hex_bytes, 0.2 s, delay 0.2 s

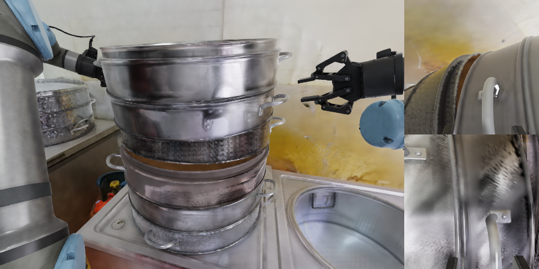R 257 95 494, -71 30 64, 30 95 -12, 43. L -325 118 860, 91 34 24, 41 -85 -33, 44. Camera 581, 0 40 92, 100 0 0

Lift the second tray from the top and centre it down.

80C7F68157FD7FD7F98158008008008008008007FF
